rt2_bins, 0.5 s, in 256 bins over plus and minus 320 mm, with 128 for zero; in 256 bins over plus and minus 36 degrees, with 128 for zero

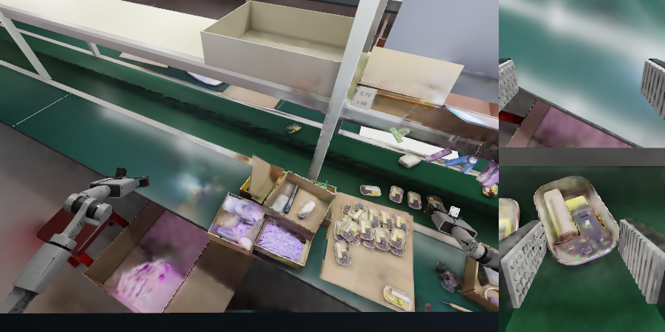R 536 -771 29, 71 -40 -57, -49 -87 1, 50. L 606 433 161, 74 0 -67, -3 -100 -3, 81. Base. Camera 60 0 889, 64 0 -77, 0 -100 0

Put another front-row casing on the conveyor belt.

0 127 128 121 128 129 128 55 128 128 128 128 128 128 0 128 128 128
